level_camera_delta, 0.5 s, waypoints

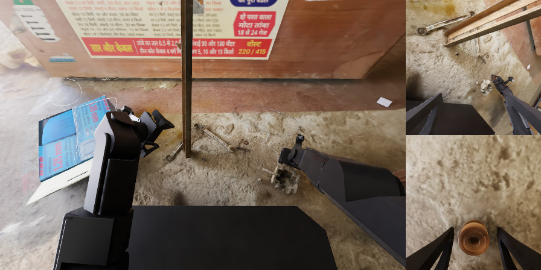R 388 786 320, 10 95 29, 93 1 -36, 55. L -127 485 282, 49 80 36, 62 -60 50, 83. Base. Camera 804, -1 86 50, 100 1 0

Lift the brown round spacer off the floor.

R500500504501501501445 L500499501500500500501 B500500500
